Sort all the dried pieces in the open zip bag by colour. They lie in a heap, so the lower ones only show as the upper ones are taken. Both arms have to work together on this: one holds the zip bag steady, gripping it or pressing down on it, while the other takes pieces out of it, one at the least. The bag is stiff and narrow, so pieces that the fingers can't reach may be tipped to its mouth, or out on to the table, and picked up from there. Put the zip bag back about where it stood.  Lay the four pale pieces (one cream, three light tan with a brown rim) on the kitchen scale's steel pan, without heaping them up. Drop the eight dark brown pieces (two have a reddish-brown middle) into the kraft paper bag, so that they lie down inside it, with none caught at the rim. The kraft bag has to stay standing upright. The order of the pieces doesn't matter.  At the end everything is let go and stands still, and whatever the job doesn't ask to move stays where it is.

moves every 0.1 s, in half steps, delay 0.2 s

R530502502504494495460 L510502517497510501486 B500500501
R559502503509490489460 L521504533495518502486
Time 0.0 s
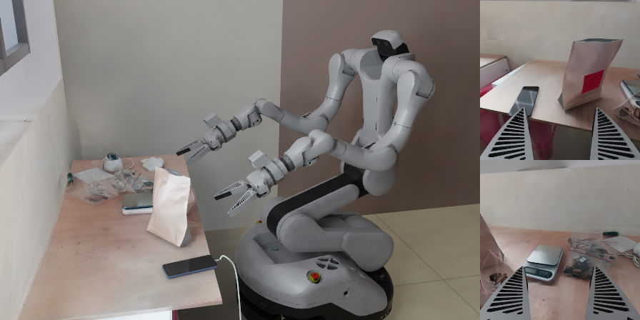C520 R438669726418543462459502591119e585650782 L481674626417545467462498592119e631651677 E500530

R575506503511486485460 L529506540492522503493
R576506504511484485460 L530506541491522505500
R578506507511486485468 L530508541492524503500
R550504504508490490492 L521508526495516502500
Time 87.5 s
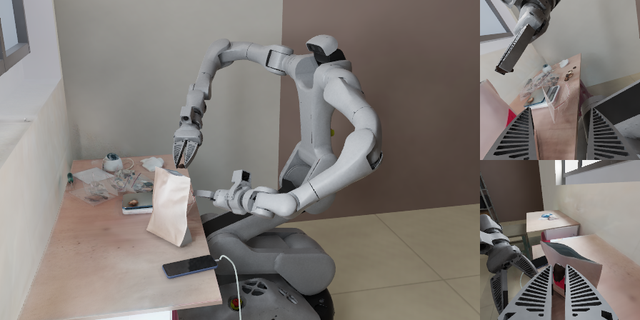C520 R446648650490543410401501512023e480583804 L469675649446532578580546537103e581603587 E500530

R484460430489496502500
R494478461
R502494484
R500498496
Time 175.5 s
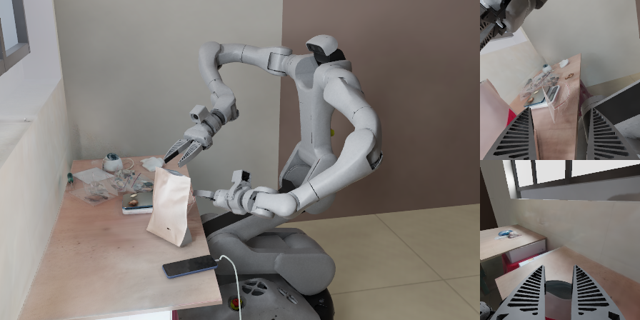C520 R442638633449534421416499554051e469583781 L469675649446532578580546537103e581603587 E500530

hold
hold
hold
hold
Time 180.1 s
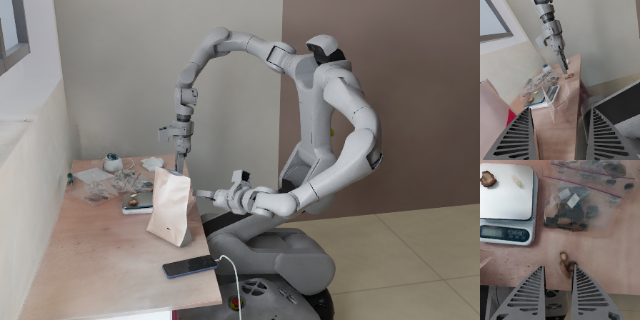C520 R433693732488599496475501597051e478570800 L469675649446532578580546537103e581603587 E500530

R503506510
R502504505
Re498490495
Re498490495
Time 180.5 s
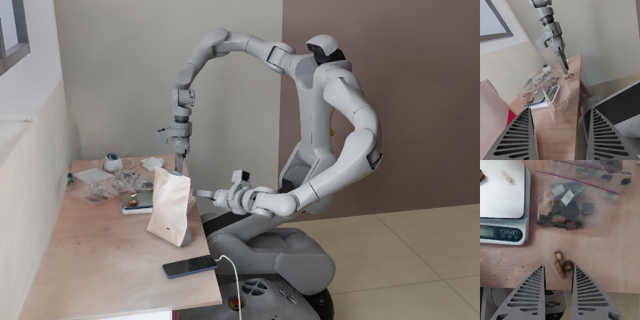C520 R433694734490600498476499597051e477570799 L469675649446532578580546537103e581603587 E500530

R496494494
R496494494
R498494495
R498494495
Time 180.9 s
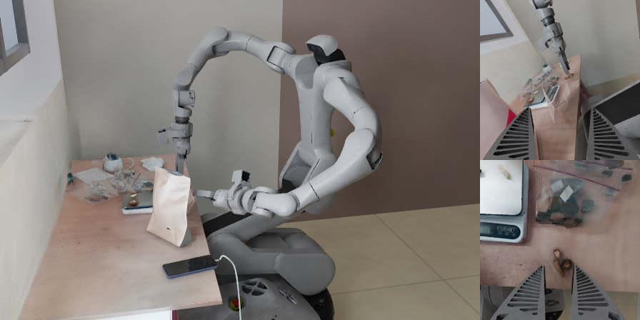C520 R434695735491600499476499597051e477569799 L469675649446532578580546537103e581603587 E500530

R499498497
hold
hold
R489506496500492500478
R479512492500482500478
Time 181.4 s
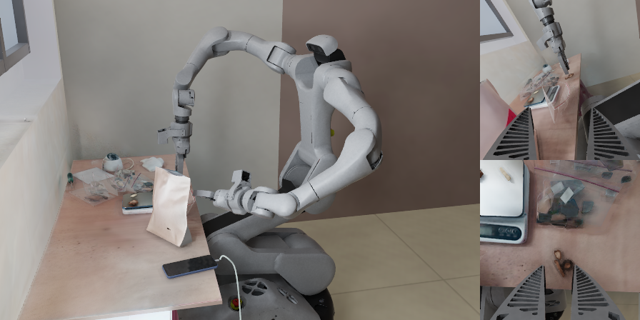C520 R433695734491600499476499597051e477569798 L469675649446532578580546537103e581603587 E500530

R477516493501474498491
R478518496501474498500
R484522498501484498500
R494524500
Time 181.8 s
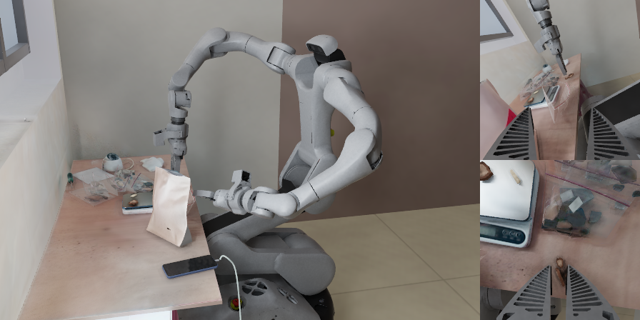C520 R429696732491600497464500593027e475570795 L469675649446532578580546537103e581603587 E500530

R498524499
R498520499
R496516499
R496510500
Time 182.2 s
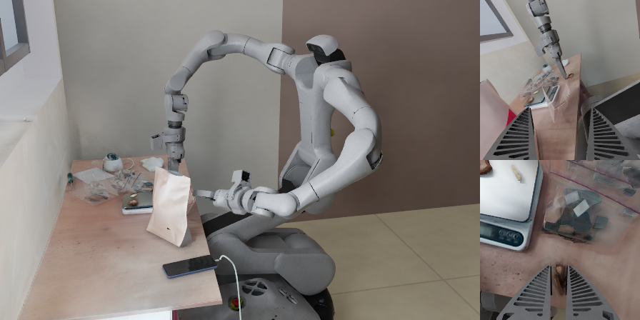C520 R427700732492600497460500592027e473572792 L469675649446532578580546537103e581603587 E500530

R497510501
R498514499
R500514500
R500508500
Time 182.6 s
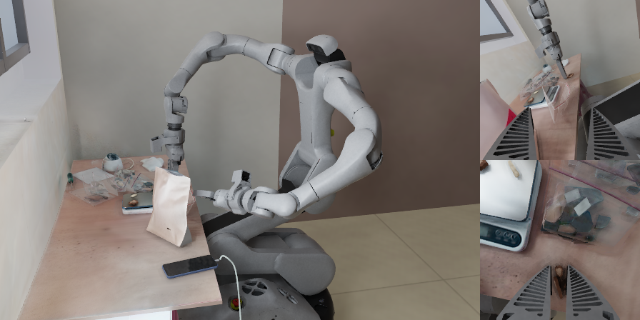C520 R427702732492600497460500592027e472573791 L469675649446532578580546537103e581603587 E500530

R498504499
hold
hold
R500502500502500501495
R500500500500500500495
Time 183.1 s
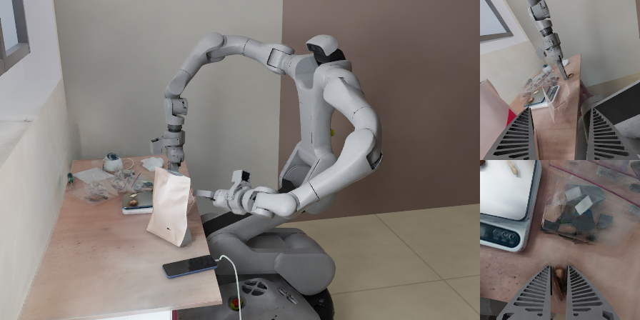C520 R427704732492600497460500592027e472573791 L469675649446532578580546537103e581603587 E500530

R500500500500500500495
R502500501500500500495
R501500503500500500495
R501500503500500500495
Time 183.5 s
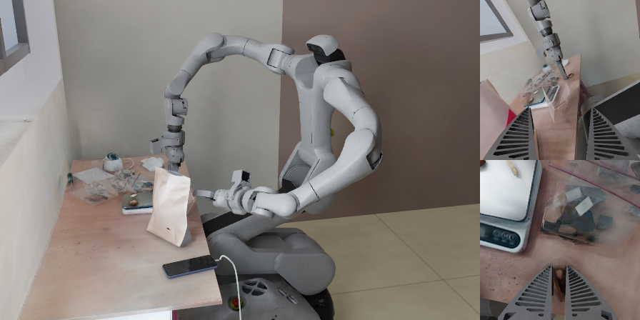C520 R427704731492600497460500592020e472573791 L469675649446532578580546537103e581603587 E500530

R499500502500500500495
R500500500500500500495
R500500500500500500495
R500500500500500500495
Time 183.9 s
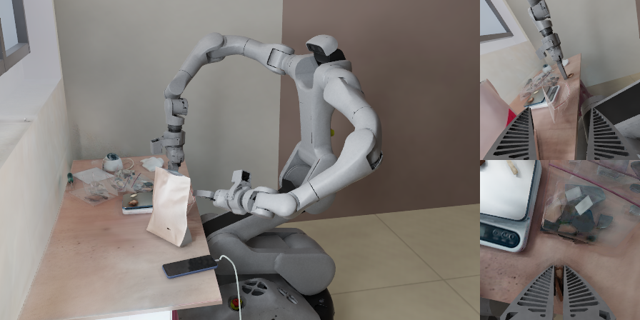C520 R427704732492600497460500592014e472574791 L469675649446532578580546537103e581603587 E500530

R500500500500500500495
R500500500500500500508
hold
hold
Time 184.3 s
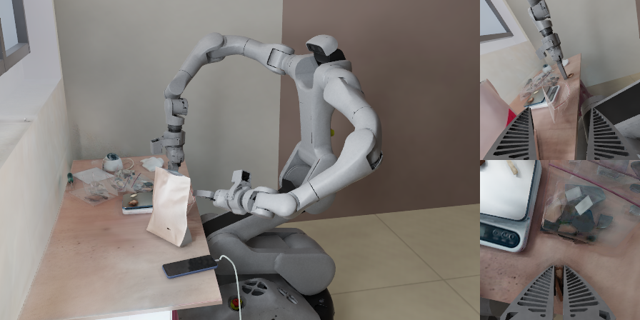C520 R427704732492600497460500592013e472573791 L469675649446532578580546537103e581603587 E500530

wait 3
R500476500
R500450500
R494422487499500502500
R490408475499500504500
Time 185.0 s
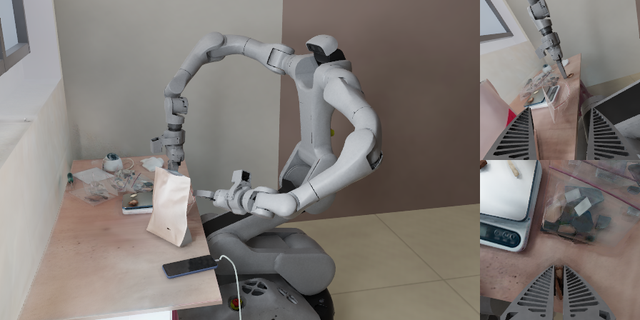C520 R427701732492600497460499592014e473572791 L469675649446532578580546537103e581603587 E500530

R483434450498500506500
R476464435e485500466
R476486435499500504500e482512459
R484502442
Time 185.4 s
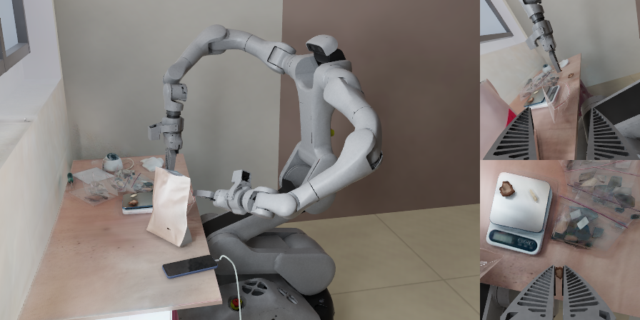C520 R424687725489599496460499592014e473566790 L469675649446532578580546537103e581603587 E500530

R482504435497500501500
R481504433
R482506431499500504500
R479504427
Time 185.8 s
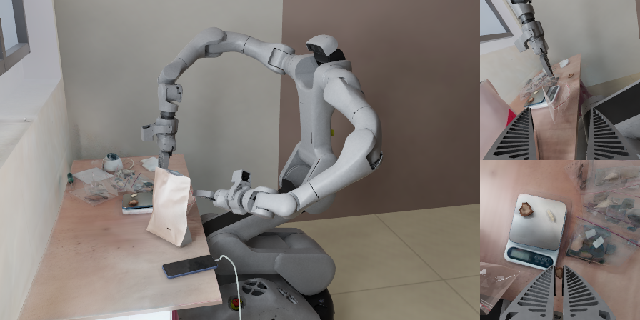C520 R419686713487599495460500592014e469568780 L469675649446532578580546537103e581603587 E500530

R481504433499500504500e488530448
R481508433e490536447
R484516440500500500500
R486514443
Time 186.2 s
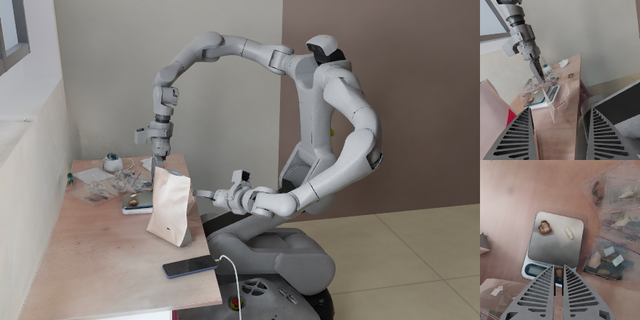C520 R414685698484598493460500592014e467572770 L469675649446532578580546537103e581603587 E500530

R497508464498500499500
R497516473e499526480
R492522476
R491528484
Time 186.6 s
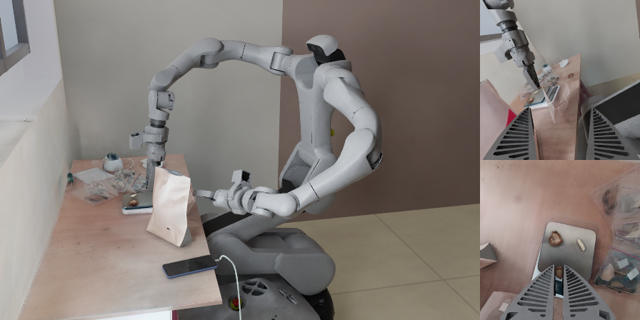C520 R411687690483598493460500592014e466577760 L469675649446532578580546537103e581603587 E500530

R497520486
R498516489500498500500
R499516491
R500516494
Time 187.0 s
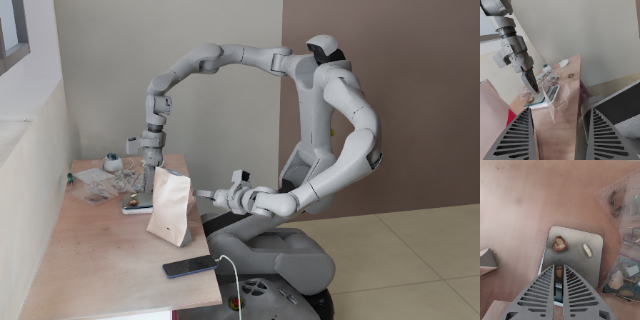C520 R408690687483598493461500592014e466581756 L469675649446532578580546537103e581603587 E500530

R498516493e502524494
R498516493e503526493
R500520500
R500514500
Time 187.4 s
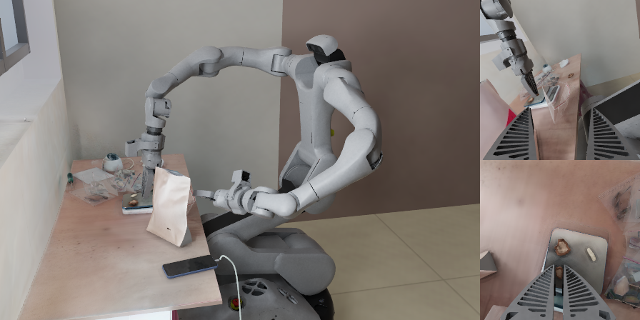C520 R407693685482598492460500592014e466584754 L469675649446532578580546537103e581603587 E500530

R503506497
R503504497
R503502497
R503502497
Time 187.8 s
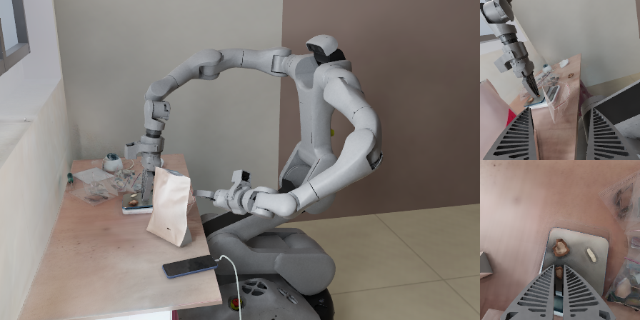C520 R407695685483598493460500592014e467586753 L469675649446532578580546537103e581603587 E500530

R503502497
hold
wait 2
R500500500500500500531
R500500500500500500531
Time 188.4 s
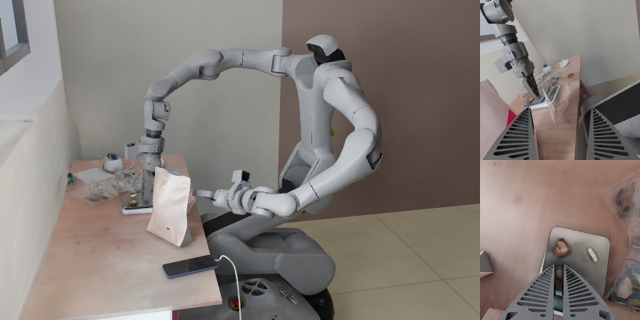C520 R407695685483598492460500592014e467587753 L469675649446532578580546537103e581603587 E500530

R500500500500500500519
hold
hold
hold
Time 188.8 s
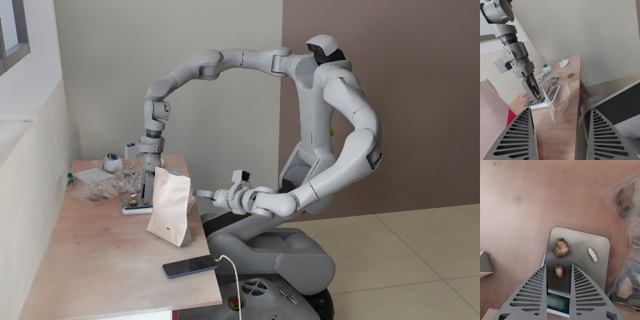C520 R407695685483598492460500592043e467586753 L469675649446532578580546537103e581603587 E500530

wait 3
R507474505
R512446509500496500500
R508444518499482502500
R508460529502470501500
R510478534504464500500
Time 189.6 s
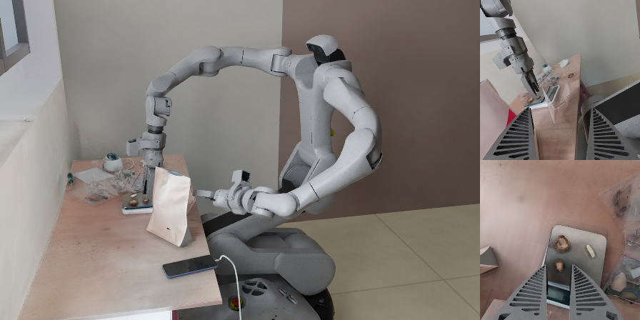C520 R409690686483598492457500590043e466583756 L469675649446532578580546537103e581603587 E500530

R509488533504464500500
R511492532503464499500e499494525
R511492532503464499500
R512496535503464499500
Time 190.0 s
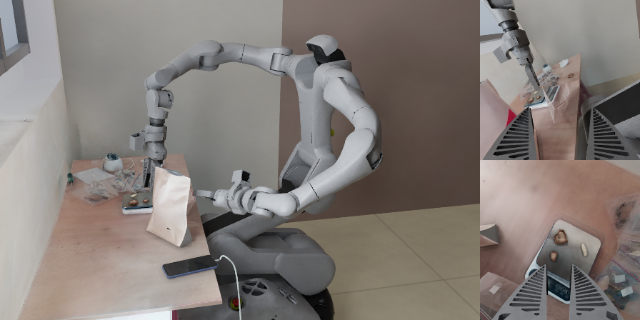C520 R411686692485598491435497576043e466579761 L469675649446532578580546537103e581603587 E500530

R513496533503464499500
R512492530503464499500
R511492532503462499500
R510496536503464497500
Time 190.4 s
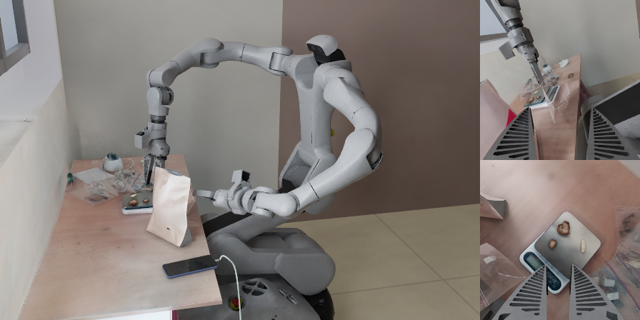C520 R413686698488599489417496556043e466577766 L469675649446532578580546537103e581603587 E500530

R509496531503464499500e506466528
R506492528502464501500e507464531
R506488524500462500500
R505490526500462500500
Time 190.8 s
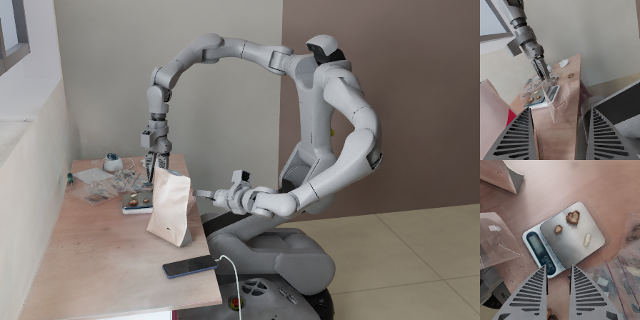C520 R415686706492599490405496532043e467573771 L469675649446532578580546537103e581603587 E500530

R509492527502462501500
R510494530502462501500
R511496532501462498500
R513504539501464498500
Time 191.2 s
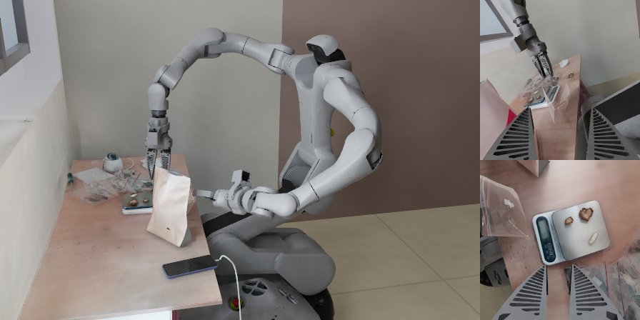C520 R417685712495599490400495505043e468568777 L469675649446532578580546537103e581603587 E500530

R515510544500464500500
R521516551503462499500
R522516554503462499500
R522518554501462498500e519508550
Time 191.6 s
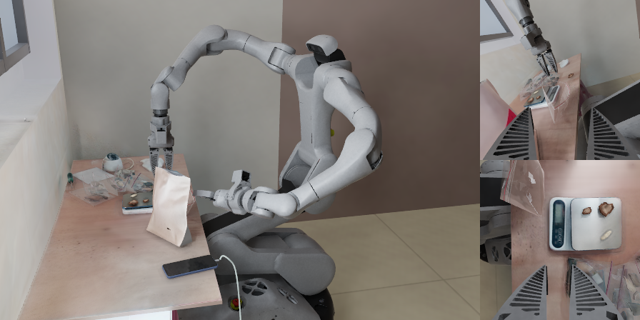C520 R419687721498600491402496478043e471566784 L469675649446532578580546537103e581603587 E500530

R524518554501464498500e521512551
R524520554501468498500
R521516545501472498500
R518512532501476498500
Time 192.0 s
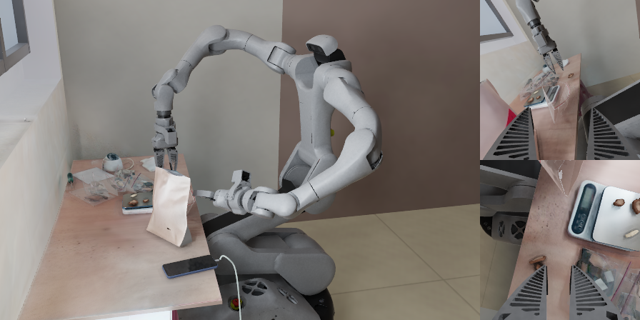C520 R423690732500600494412497453043e474566793 L469675649446532578580546537103e581603587 E500530

R512506518499486497500
R509506516499490497500
R507506520500488500500
R508506523500488500500
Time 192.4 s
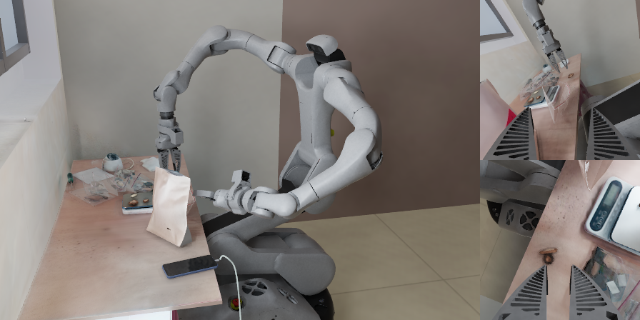C520 R426693738502600494419498441043e476567797 L469675649446532578580546537103e581603587 E500530

R509504514500490500500
R508506514501492498500
R508506514501492498500
R507506516500492500500
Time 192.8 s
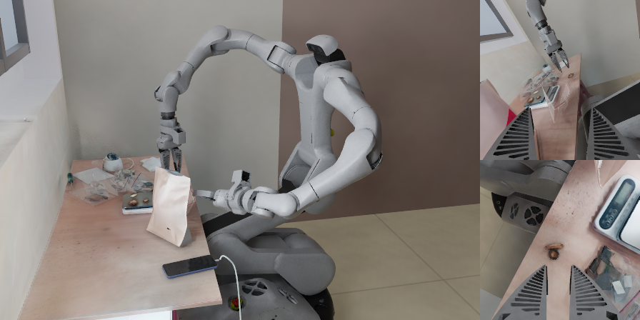C520 R426694741502600495424498435043e477567799 L469675649446532578580546537103e581603587 E500530

R508506514500494500500
R506502507
R503502503
hold
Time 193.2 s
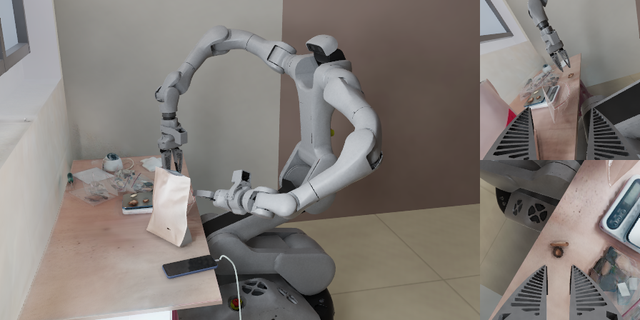C520 R427694744502600496427499432043e478567800 L469675649446532578580546537103e581603587 E500530

hold
R505504498501498498495
R508508495501498498495
R512510492
R511510489
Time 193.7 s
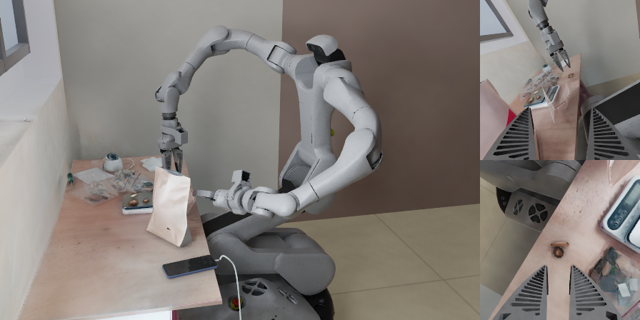C520 R428695744502600496427499431040e478567800 L469675649446532578580546537103e581603587 E500530

R511510489
R511508487
R512508485
R510508485
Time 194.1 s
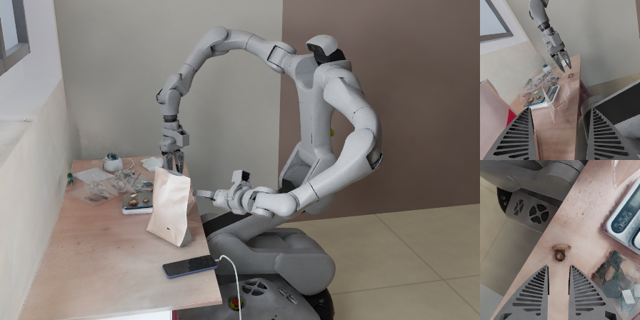C520 R429697743503600496428499431038e477567799 L469675649446532578580546537103e581603587 E500530

R509508488
R508508490
R509510488
R509512488
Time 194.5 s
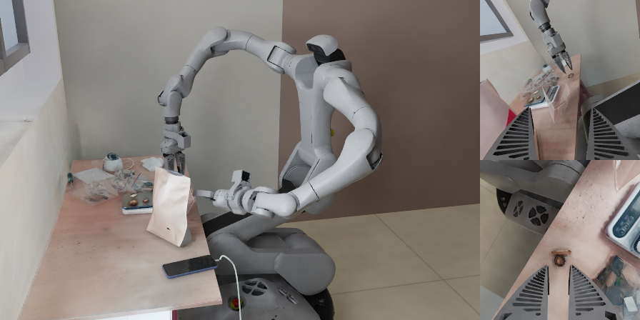C520 R431698741503600496428499431038e477568798 L469675649446532578580546537103e581603587 E500530

R511512489
R507512492
R505512493
R501508496
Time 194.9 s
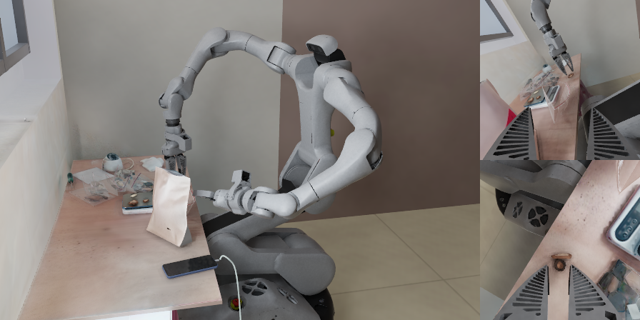C520 R432700740503600496428499431038e476568798 L469675649446532578580546537103e581603587 E500530

R499506497
R497504497
R499504497
R500504496e502510505
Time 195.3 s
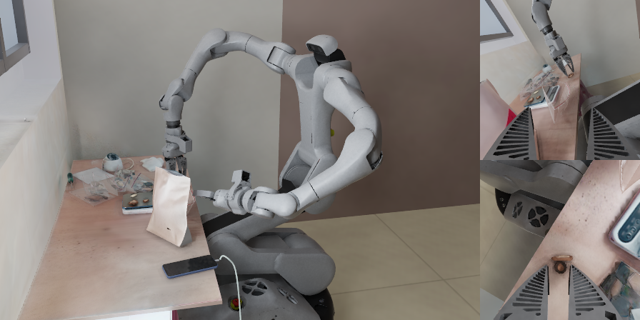C520 R432702740503600497428500431038e476569797 L469675649446532578580546537103e581603587 E500530

R500506496
R501508503
R501506503
R500504500
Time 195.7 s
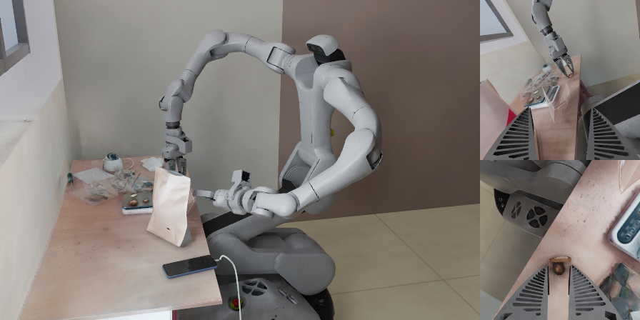C520 R432703739503600496428499431038e476571797 L469675649446532578580546537103e581603587 E500530

R498504499
R498504499
hold
hold
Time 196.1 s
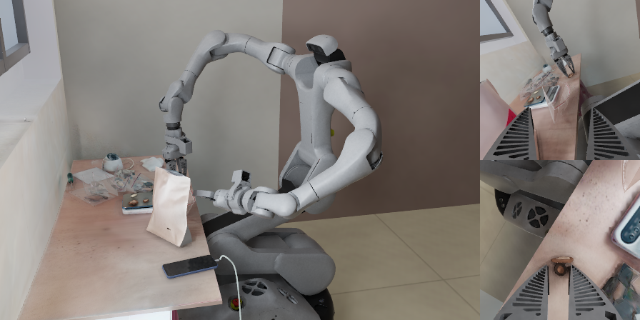C520 R432704740503600496428500431038e476571797 L469675649446532578580546537103e581603587 E500530

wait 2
R498500499499502502495
R498500499499502502495
R500500500498500499495
R500498500498500499495
R500498500500500500495
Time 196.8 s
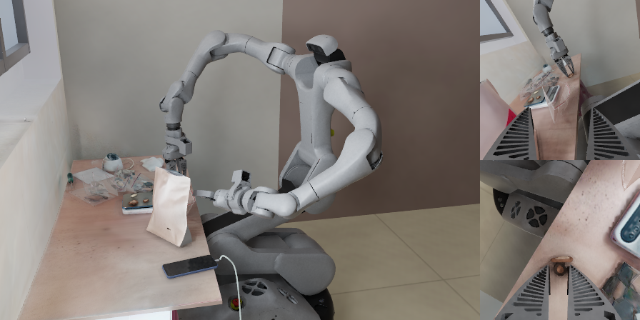C520 R432704740503600496427499432033e476571798 L469675649446532578580546537103e581603587 E500530

R501500498500500500495
R500500500500500500495
R500500500500500500495
R500500500500500500495
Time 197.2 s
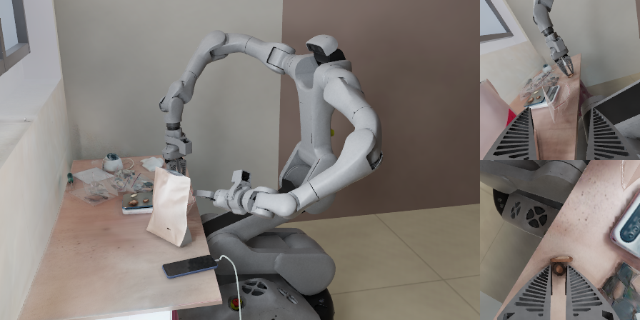C520 R432704740503600496427499432025e476572798 L469675649446532578580546537103e581603587 E500530

R500500500500500500495
R500500500500500500495
R500500500500500500508
hold
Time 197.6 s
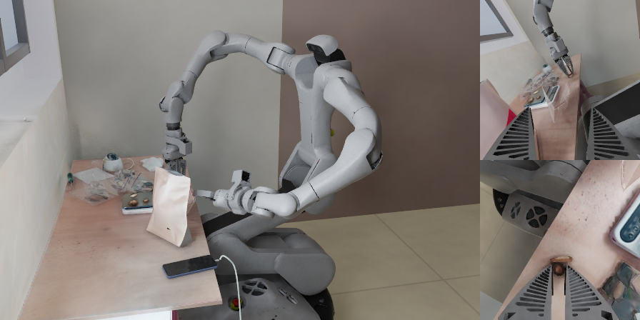C520 R432704740503600496427499432022e476571798 L469675649446532578580546537103e581603587 E500530

hold
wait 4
R497494503
R493488506
R495464502496502499500
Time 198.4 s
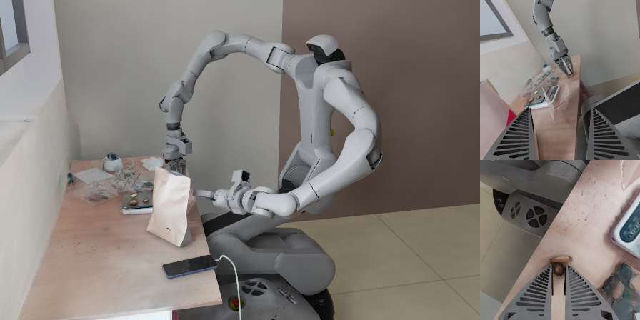C520 R432704739503600495427499432022e476571798 L469675649446532578580546537103e581603587 E500530

R494444500494504498500
R495426468485510494500
R499418442478514491500
R499432429475514493500
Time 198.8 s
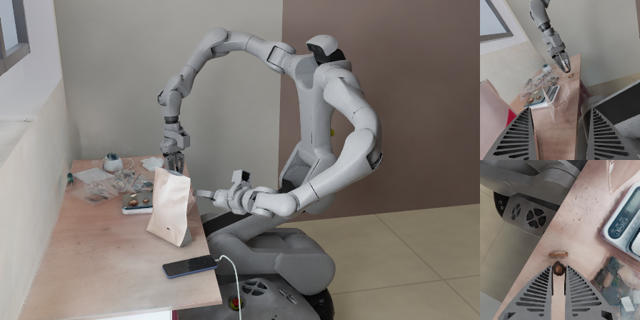C520 R431696739504600492426498433022e478569800 L469675649446532578580546537103e581603587 E500530

R502452432479514494500
R506464434481512493500
R506466434481512493500e502518507
R506468434479514492500e503522508
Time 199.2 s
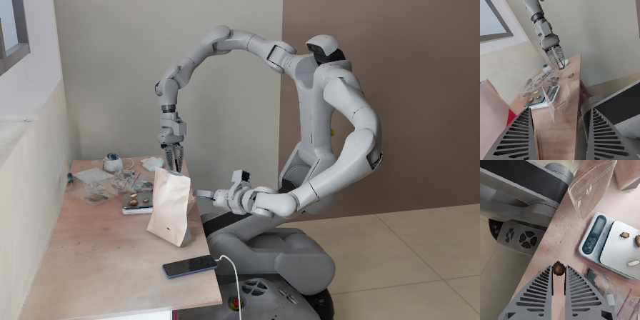C520 R432684725508597477420492441022e479568802 L469675649446532578580546537103e581603587 E500530

R514474441480516490500
R511472438481514493500
R510470435481512493500
R510470435481512493500
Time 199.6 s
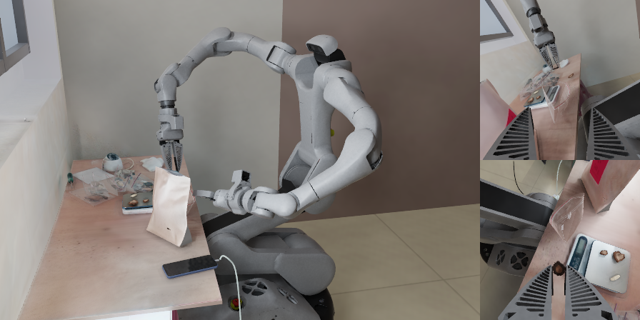C520 R433677711509592463414488450022e479571803 L469675649446532578580546537103e581603587 E500530

R509470437481514493500
R510468435481514493500
R510470435481512493500
R512470436479512492500e500526504
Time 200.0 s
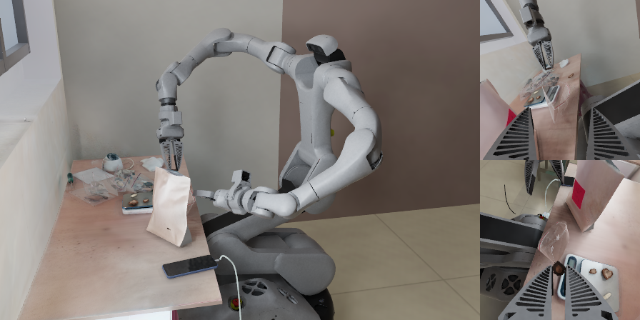C520 R434670698509586450410486460022e479572803 L469675649446532578580546537103e581603587 E500530

R514472437478514491500e503528508
R517480444481514488500
R518476443480514490500
R520472437478516491500
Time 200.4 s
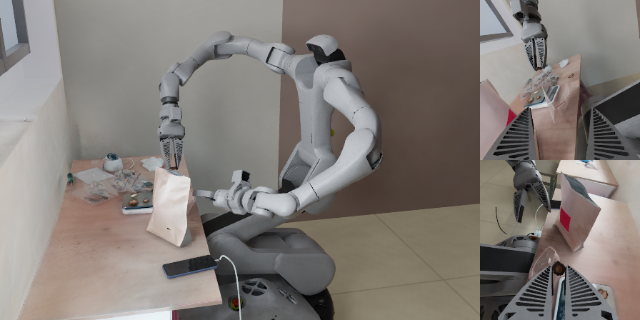C520 R436663684508577437406485470022e479575804 L469675649446532578580546537103e581603587 E500530

R519480450481512493500
R524480449479512492500
R527474440474516490500
R525482456480512490500e510532512
